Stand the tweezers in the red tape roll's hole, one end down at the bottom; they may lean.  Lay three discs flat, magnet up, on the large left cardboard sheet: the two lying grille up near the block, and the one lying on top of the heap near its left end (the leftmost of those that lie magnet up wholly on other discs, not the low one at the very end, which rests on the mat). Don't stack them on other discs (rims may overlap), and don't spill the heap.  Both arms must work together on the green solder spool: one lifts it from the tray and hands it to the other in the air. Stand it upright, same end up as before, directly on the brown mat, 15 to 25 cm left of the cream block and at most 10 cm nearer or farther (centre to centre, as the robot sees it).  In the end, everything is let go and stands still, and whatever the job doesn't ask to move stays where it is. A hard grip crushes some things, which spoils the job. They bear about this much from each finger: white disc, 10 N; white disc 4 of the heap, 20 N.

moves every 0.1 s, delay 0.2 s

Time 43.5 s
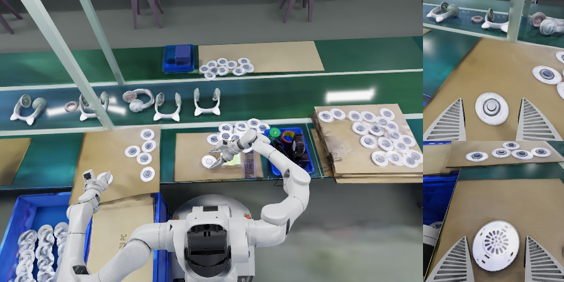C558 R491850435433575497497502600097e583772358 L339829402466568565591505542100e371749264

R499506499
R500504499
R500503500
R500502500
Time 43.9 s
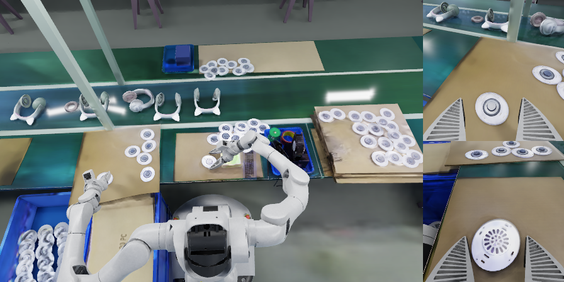C558 R490852435433574497497502600097e583772358 L339829402466568565591505542100e371749264

hold
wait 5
R500500500500500500489
R500500500500500500489
hold
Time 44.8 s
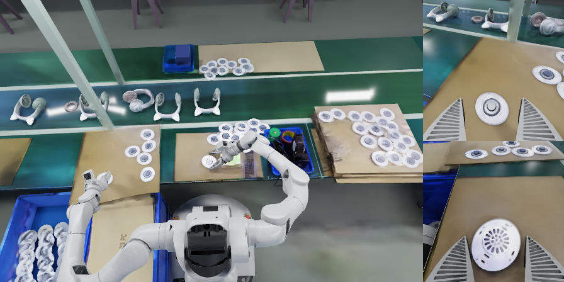C558 R490853435433574497497502600094e582772358 L339829402466568565591505542100e371749264

hold
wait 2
R500500500500500500495
R500500500500500500495
hold
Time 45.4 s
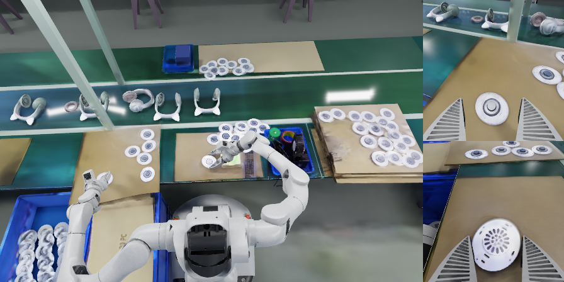C558 R490853435433574497497502600085e582772358 L339829402466568565591505542100e371749264

hold
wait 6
R500496500 L503498501501501495500
R500492500 L507497503501502491500
R500478501 L508497503501502489500
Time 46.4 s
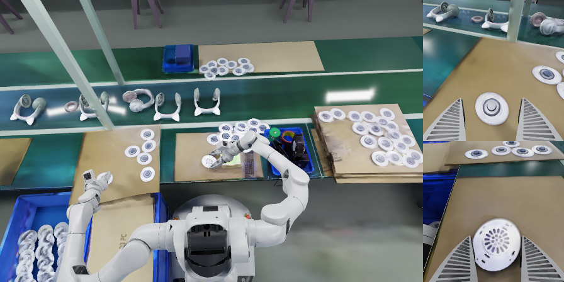C558 R490853435433575497497502600083e583772358 L339828402468568566591504541100e371748264

R499464502 L510495505502503487500
R498462503501500502500 L509495505502502488500
R492464500501501507500 L510495505502502487500
R485464497500501512500 L514493506502503485500
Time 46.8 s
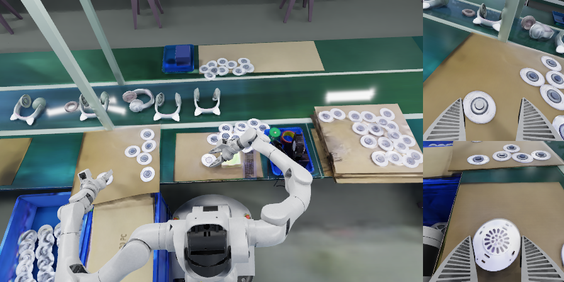C558 R490845434434575497497502600083e585770358 L344827403481571568592487538100e371747264

R488475496500500510500 L509494505501502489500
R485478495501500512500 L514491505502502487500
R479473494501501516500 L522487505503504483500
R478474492501501518500 L526485504503504481500
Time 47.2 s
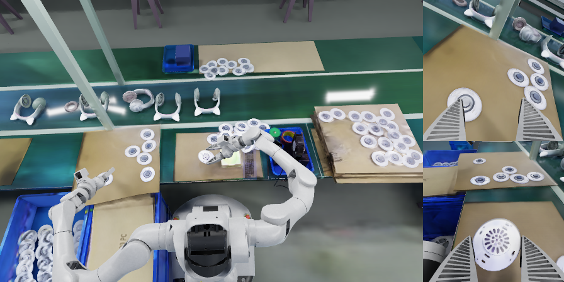C558 R485833433424565497498501600083e588770356 L349825405497571571589469534100e369746267

R478475492501500518500 L530483503503503481500
R480477494500500517500 L531482502502503482500
R481477495500501516500 L532483501502504483500
R486483495500501512500 L524488501502503489500
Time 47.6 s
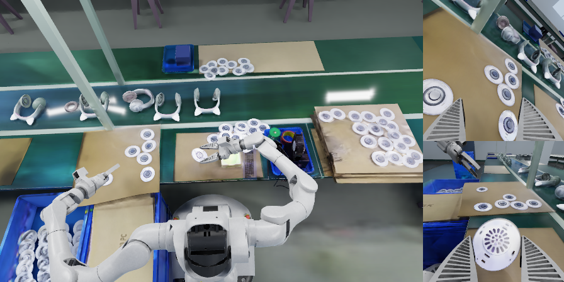C558 R476823430411546498498500600083e589774351 L361818407520565574578445528100e368746269

R487484496501501511500 L524488500502502490500
R485479497501501513500 L530484499502502486500
R486480497500500512500 L528486499501503487500e498493502
R486481498500500512500 L527486499501503488500e497492503
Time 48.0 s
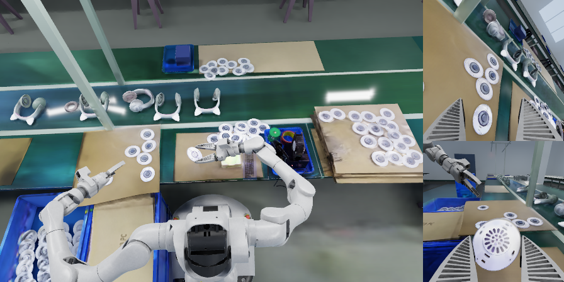C558 R469816427404529499499499600083e587779347 L373812407534557575568430523100e368746271

R485479497501501513500e484517492 L530486498501502487500
R486481496501501512500e484516492 L527487498502502488500
R485485493500500512500 L528487498502503488500
R485481495500500513500 L532483499502503486500e499496502
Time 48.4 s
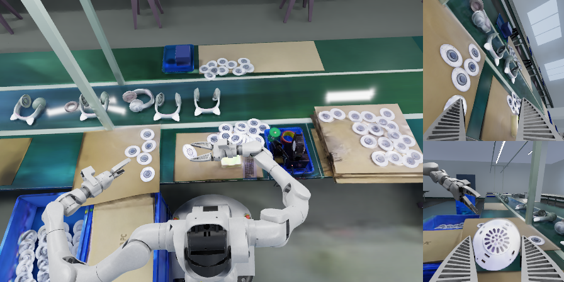C558 R463808426401513500500499600083e582784345 L385805407547547575554418518100e367745272

R486480497500500513500 L528485499502502487500e498495502
R486479497501501513500 L528488498501502488505
R486478497501501513500 L531485498501503487505
R487480497500501512500 L529484499502503488500
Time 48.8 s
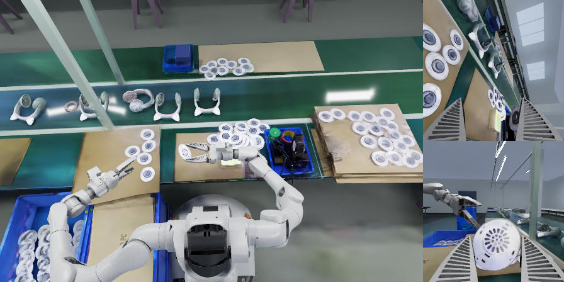C558 R457802423400497499499499600082e575790343 L397798407557535574538409514101e367745272

R487480497500501513500 L529483500503503488500
R486478496501501514500 L532481500503502487500
R487480497501500512500 L528482501502502488500
R488479498501500512500 L528482500502502487500e500504505
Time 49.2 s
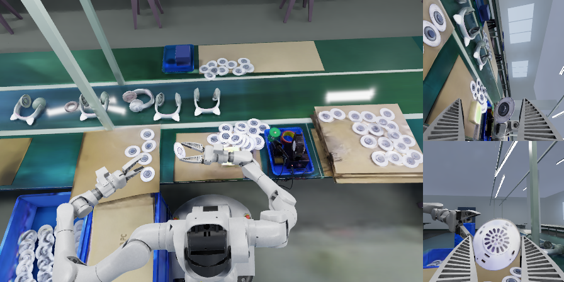C558 R451794421402480500501498600082e567794341 L410792406566522572521403510103e367747273

R488479499501501513500 L529481501503502487500
R488481498500501512500 L527485500502502489500
R493487499500501508500 L515489501502501493500
R495489500500501506500 L512490501502501494500
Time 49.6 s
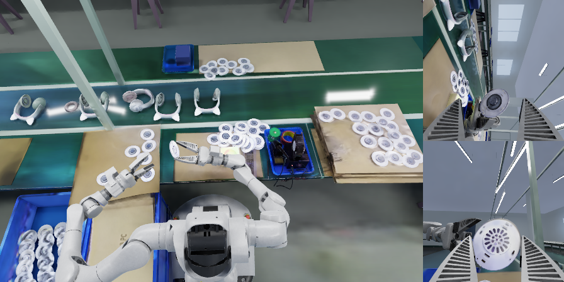C558 R445787419406465500501498600082e556796340 L422785406570507571504400507103e368749275

R496488501500501507500 L513490501501501494500
R496488501500501507500 L513489501501501494500
R497490501500501505500e492498504 L511492501501501495500
R498492501501501504500e495498504 L508493501501500496500
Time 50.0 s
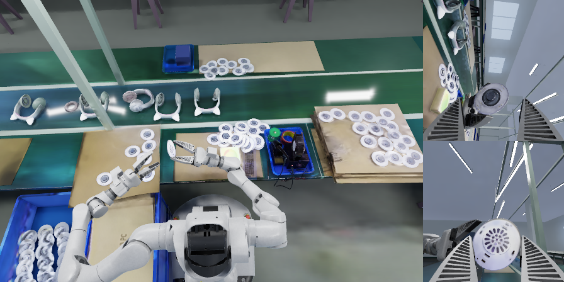C558 R442783418410457500501498600082e549797340 L427781405572500569495400505103e368751276

R499494502501501503500 L506493502501500497500
R499493502501500503500 L506495501501500497500
R498494500 L505495501501500497500
R499493502500501503500 L505495501
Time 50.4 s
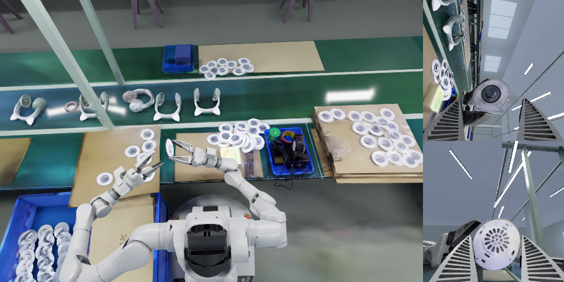C558 R440781418412453501502498600082e546796340 L431779405573496569490401504103e368753276

R499494502500501503500 L504495501501500498500
R499495501 L504497501501500497500
R501496502 L502498501
R502497502
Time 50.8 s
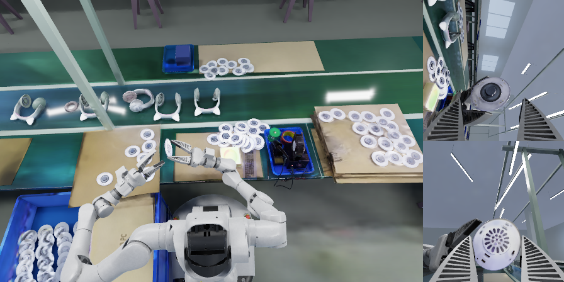C558 R439780417413451501502498600082e544796340 L433778405573493568487401504103e368754276

R502498502
R502498502
R502497502
R502498502
R502499502
R501499501
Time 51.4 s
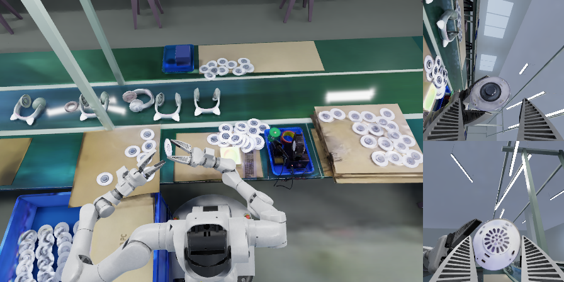C558 R439779417413450501502498600082e544796340 L433777405573491568485401503103e369754277

hold
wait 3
L506500505
L511500511
L514497513
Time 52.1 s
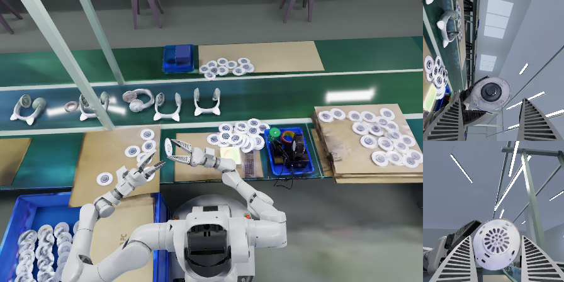C558 R439779417414450501502498600082e544796340 L433778406572491568485401503103e369755277

L514496512
L512496510
L510496508
L508496507
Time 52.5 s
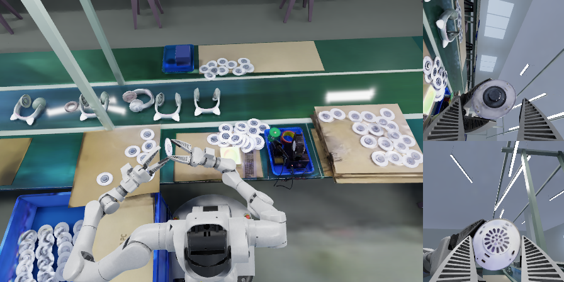C558 R439779417414450501502498600082e544796340 L438778411572492569485401503103e368756280

L507496505
L506497504
L506497504
L506497504
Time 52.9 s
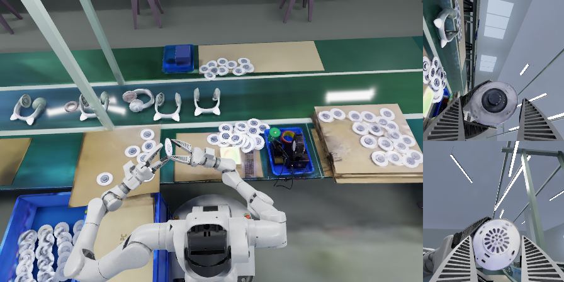C558 R439779417414450501502498600082e544796340 L440778413572491569485401503103e368756282

L506497504
L505497502
L503497501
L502498500
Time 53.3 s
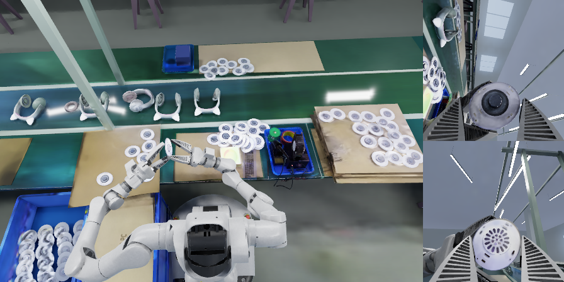C558 R439779417414450501502498600082e544796340 L442778415572491569485401503103e368757284

L501499500
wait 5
L501499500499500500491
L500498500499500500491
L500498499500500500490
L500499500500500500495
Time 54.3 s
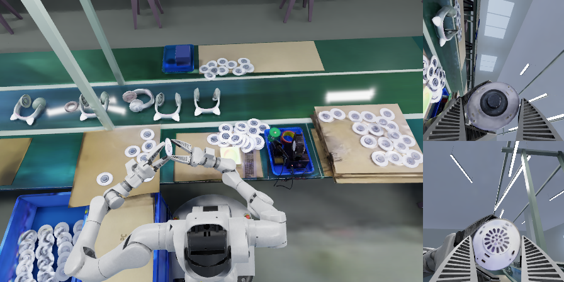C558 R439779417414450501502498600082e544796340 L442777415572492568485401504096e368757284

hold
hold
hold
hold
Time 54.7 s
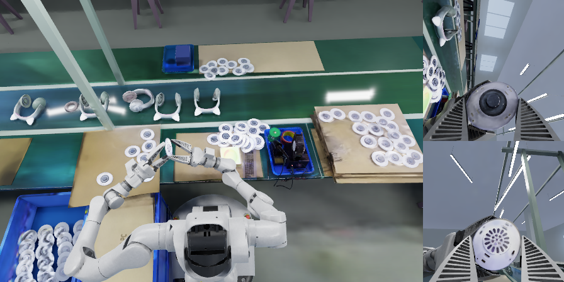C558 R439779417414450501502498600082e544796340 L442777415573492568485401504090e368756284

hold
hold
hold
hold
L500500500500500500504
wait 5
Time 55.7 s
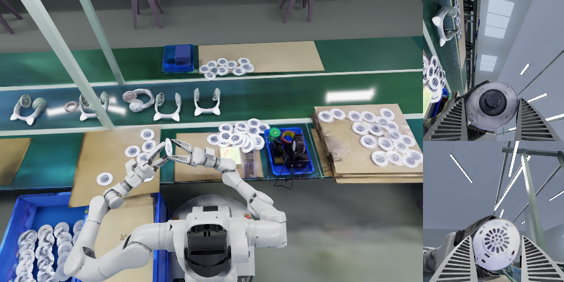C558 R439779418414450501502498600082e544796340 L442777415573492568485401504092e368756284

L500500500500500500495
L500500500500500500495
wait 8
R500500500500500501525
R500500500500500501525
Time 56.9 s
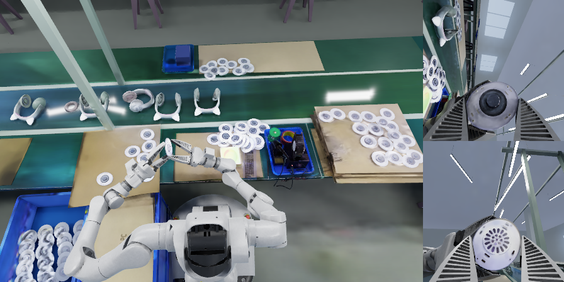C558 R439779418414450501502498600082e543796340 L442777415573492568485401504090e368756284

R501499502500500501514
R502499502
R501499501
hold
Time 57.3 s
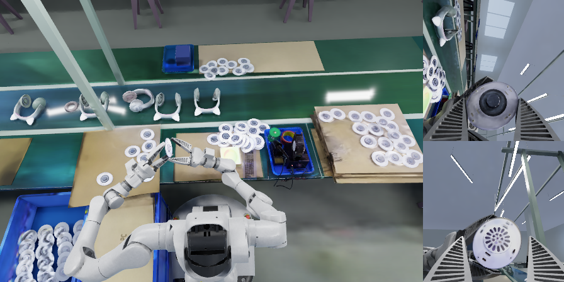C558 R439779417414449501502498600106e543796340 L442777415573492568485401504090e368756284

hold
R510506500 L492502492
R520512499 L484503485
R528517501499502498500 L479512484499500504500
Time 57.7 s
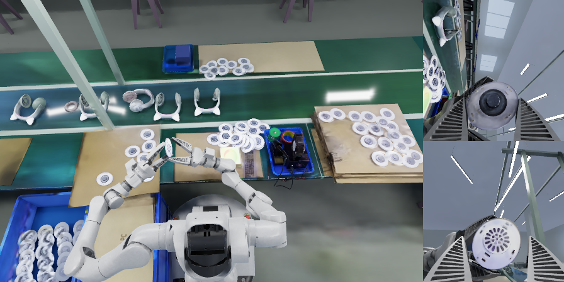C558 R440779417414449501502498600106e543796340 L442776415572491568485401503090e368756283

R531520502497503497500 L478517488499499508500
R533520502496503497500 L478519489499499509500
R521515501497502498500 L486514492498500506500
R522512505495504497500 L488514497498499507500
